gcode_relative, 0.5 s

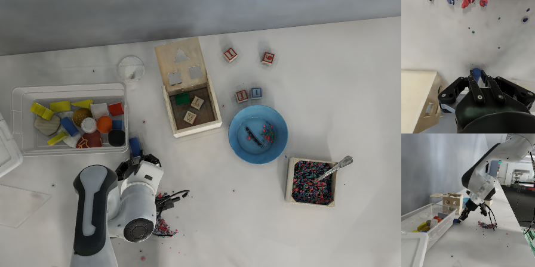R 549 55 24, 53 9 -84, -21 98 -2, 28. Camera 513 -136 1301, 7 0 -100, -9 -100 0

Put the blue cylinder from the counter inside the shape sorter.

G91 G1 X0.5 Y0.1 Z0.1 A0.0 B-0.1 C0.1 S0.0
